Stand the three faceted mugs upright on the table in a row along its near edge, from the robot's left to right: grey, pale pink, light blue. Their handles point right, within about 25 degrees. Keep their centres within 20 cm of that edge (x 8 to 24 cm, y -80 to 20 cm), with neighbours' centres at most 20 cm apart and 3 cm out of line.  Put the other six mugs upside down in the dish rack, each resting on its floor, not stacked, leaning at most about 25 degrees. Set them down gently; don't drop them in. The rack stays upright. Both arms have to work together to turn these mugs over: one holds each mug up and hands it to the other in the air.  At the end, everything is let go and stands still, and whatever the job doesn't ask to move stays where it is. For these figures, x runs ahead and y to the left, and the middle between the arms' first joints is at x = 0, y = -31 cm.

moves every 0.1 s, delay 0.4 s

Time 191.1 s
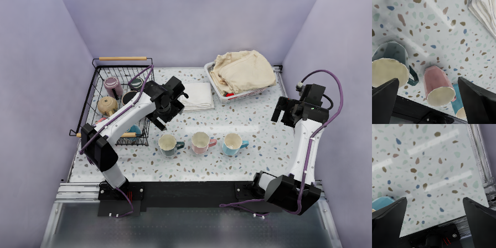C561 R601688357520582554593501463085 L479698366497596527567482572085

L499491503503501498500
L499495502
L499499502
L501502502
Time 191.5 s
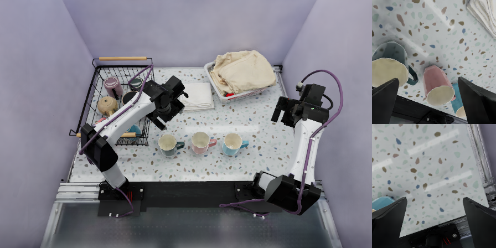C561 R601688357520582554593501463085 L479696366498596528567481571085

L501502501
L501502501
L500502501
L500502501
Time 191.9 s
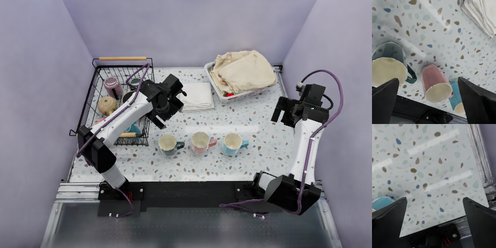C561 R601688357520582554593501463085 L479694367499595530568478570085

L500502500
hold
L501502500
hold
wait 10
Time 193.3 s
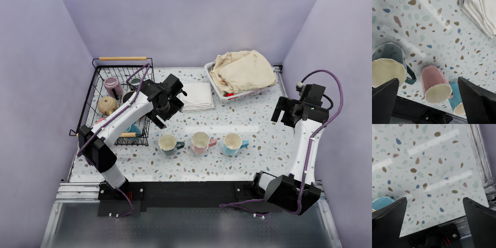C561 R601688357520582554593501463085 L479694367499595530568478570085

done
